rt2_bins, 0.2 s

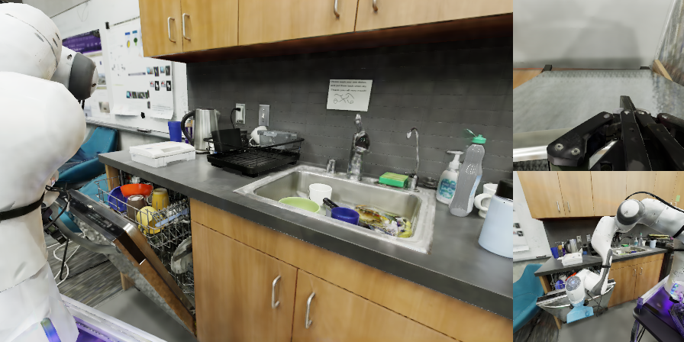R 511 -365 -210, -8 -36 -93, 96 -29 3, 0. Camera -411 143 306, 32 -90 -28, -94 -34 3

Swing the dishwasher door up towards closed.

0 123 110 139 129 127 129 255
